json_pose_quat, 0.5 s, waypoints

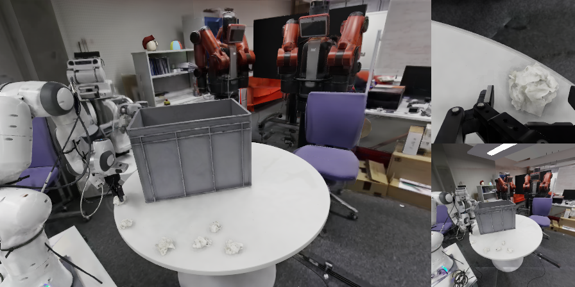R 382 326 30, -1 -2 -100, 2 100 -2, 87. Camera 63 -768 745, 64 65 -40, 69 -72 -7
{"arm": {"position": [0.382, 0.326, 0.030], "rotation": [0.007, -0.009, -1.000, 0.009], "gripper": 0.087}}

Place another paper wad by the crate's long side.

{"arm": {"position": [0.387, 0.332, 0.014], "rotation": [-0.001, -0.018, -1.000, 0.002], "gripper": 0.086}}
